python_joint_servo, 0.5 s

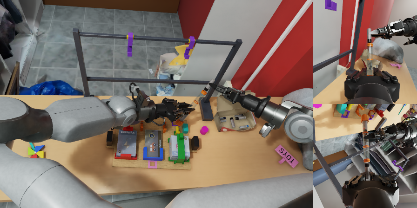R joints 27 -1 -84 131 -70 -6 -2, 471 -132 262, 75 62 -25, -40 71 57, 14. L joints 153 45 -88 -101 -84 -13 19, 440 -74 164, 17 -95 -26, -95 -23 21, 21. Camera 15 232 873, 53 -20 -83, -16 -98 14
right.servo_j([0.471, -0.022, -1.468, 2.283, -1.222, -0.103, -0.034])
right.gripper.move(0.014)
left.servo_j([2.672, 0.781, -1.530, -1.769, -1.464, -0.226, 0.334])
left.gripper.move(0.021)

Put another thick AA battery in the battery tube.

right.servo_j([0.453, -0.007, -1.487, 2.289, -1.241, -0.137, -0.042])
right.gripper.move(0.000)
left.servo_j([2.674, 0.781, -1.530, -1.767, -1.463, -0.230, 0.335])
left.gripper.move(0.008)
